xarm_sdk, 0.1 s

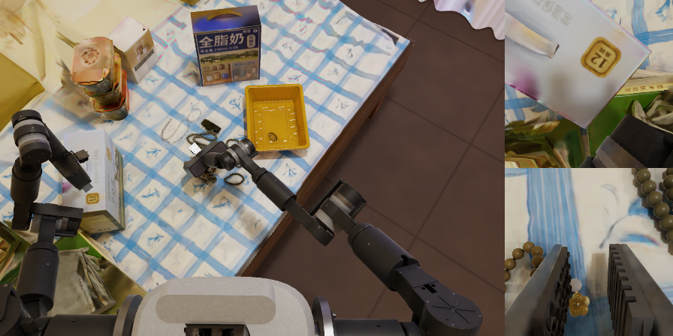R 631 162 29, 44 45 -78, 72 -69 0, 17. L 419 425 324, 0 1 -100, -70 -71 0, 80. Camera -31 -48 1345, 43 1 -90, 1 -100 0
right.set_servo_cartesian([631.1, 161.8, 28.5, 179.6, -39.0, 46.2])
right.set_gripper_position(177)
left.set_servo_cartesian([419.1, 425.3, 324.0, -179.7, 0.2, -44.5])
left.set_gripper_position(850)

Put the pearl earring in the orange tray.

right.set_servo_cartesian([630.3, 162.8, 25.8, 179.9, -39.1, 46.2])
right.set_gripper_position(169)
left.set_servo_cartesian([419.1, 427.4, 325.0, -179.6, 0.1, -44.4])
